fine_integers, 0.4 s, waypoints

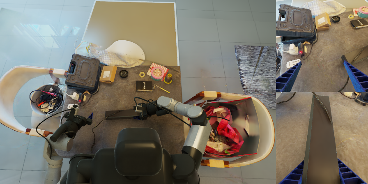R 364 5 60, -6 78 -62, 100 7 0, 56. L 341 318 222, 77 -21 -60, -28 -96 -1, 103. Camera 37 -23 1312, 37 0 -93, -1 -100 0
36373,510,5988,-16149,-17319,-7768,5638,34063,31790,22194,26833,-3910,13494,10340

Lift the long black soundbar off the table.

38543,-354,17952,-12659,-20861,-11461,1525,34063,31790,22194,26833,-3910,13494,10340
